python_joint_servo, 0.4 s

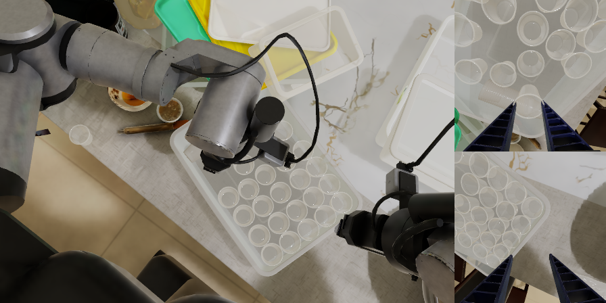R joints -72 -64 64 -115 -88 75 -43, 317 -128 117, 2 23 -97, 34 -92 -21, 55. L joints -61 55 -57 -118 71 94 90, 305 154 81, 0 -1 -100, -96 -27 0, 39. Camera 173 41 821, 18 14 -97, 61 -80 0
right.servo_j([-1.254, -1.123, 1.111, -2.014, -1.541, 1.307, -0.756])
right.gripper.move(0.055)
left.servo_j([-1.068, 0.956, -0.993, -2.055, 1.232, 1.636, 1.569])
left.gripper.move(0.039)

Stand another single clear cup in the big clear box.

right.gripper.move(0.056)
left.servo_j([-1.056, 0.947, -1.054, -2.026, 1.197, 1.575, 1.572])
left.gripper.move(0.036)
